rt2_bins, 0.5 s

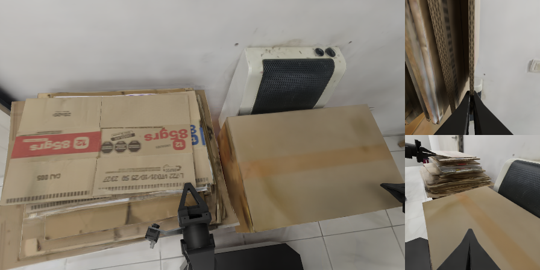R 364 -268 154, 46 87 -20, 88 -47 1, 0. L 407 283 182, 98 6 -20, 20 -1 98, 4. Camera 315 322 733, 38 -15 -92, -12 -99 11

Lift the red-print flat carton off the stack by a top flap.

0 128 128 128 128 128 128 255 129 128 128 129 126 128 154
